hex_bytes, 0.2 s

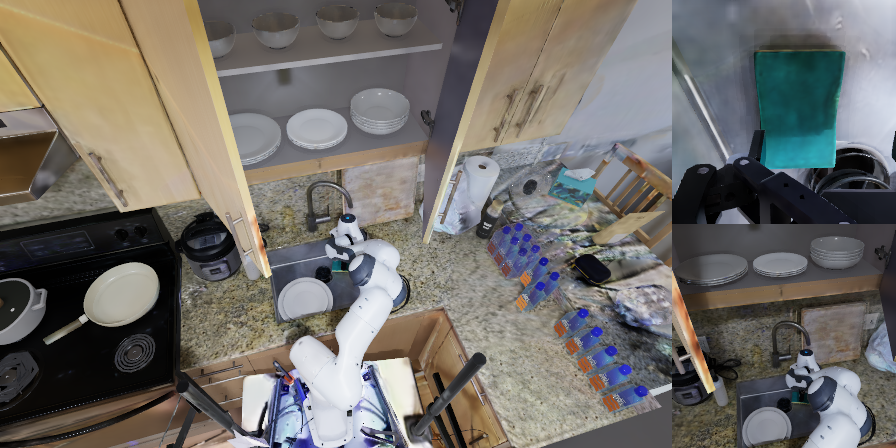R 40 1532 1006, -4 100 0, -8 0 -100, 89. Camera 1596, 0 77 63, 100 0 0

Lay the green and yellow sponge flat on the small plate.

7FD8007FD800800800001
